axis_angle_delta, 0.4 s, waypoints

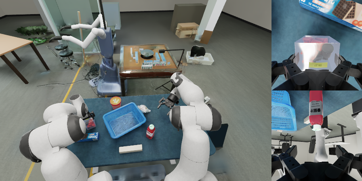R 477 -238 265, -58 69 -44, -76 -65 0, 85. L 537 418 97, -1 -2 -100, -37 93 -1, 78. Camera -45 18 1063, 69 -5 -72, -7 -100 0

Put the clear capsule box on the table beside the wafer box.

right position: 0.0 0.0 0.0; rotation: -0.30 0.67 0.68 0.1; gripper: 8.5
left position: 0.7 0.0 -0.7; rotation: 0.65 -0.56 -0.52 0.9; gripper: 3.8
